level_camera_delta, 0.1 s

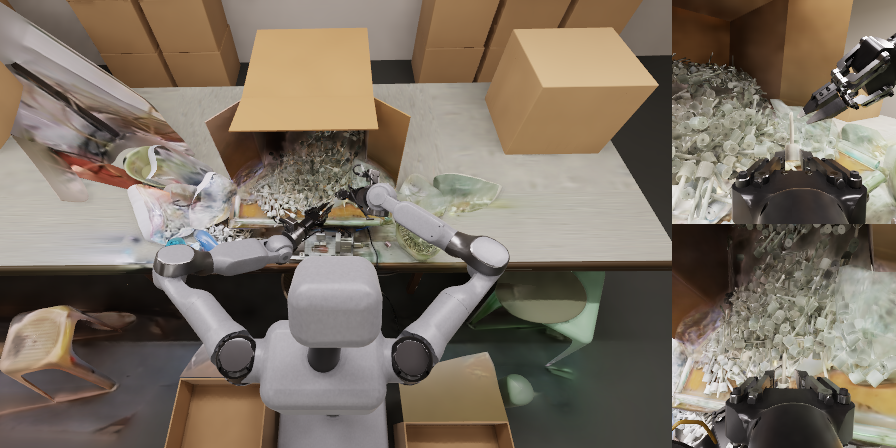R -10 1070 812, -48 68 55, 86 48 16, 26. L -42 1117 803, 61 16 77, 79 -11 -60, 18. Camera 1307, -2 84 54, 100 2 0

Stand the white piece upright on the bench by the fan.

R491514513500500500498 L500500500500500500495
